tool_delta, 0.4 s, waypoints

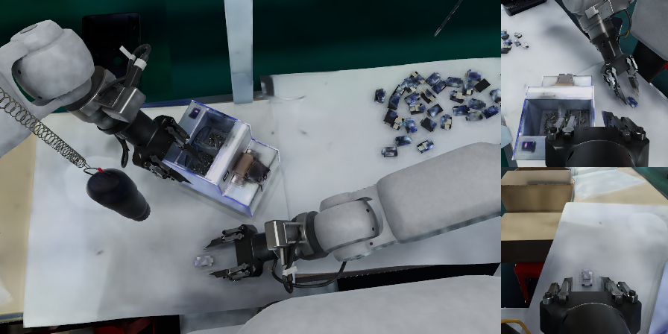R -78 857 70, -76 64 -12, -15 0 99, 45. L -99 740 212, 51 82 -25, -45 0 -90, 37. Camera 879, 0 96 29, 100 0 0

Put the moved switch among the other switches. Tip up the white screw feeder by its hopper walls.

R498501510500500500501 L496502518499500500501
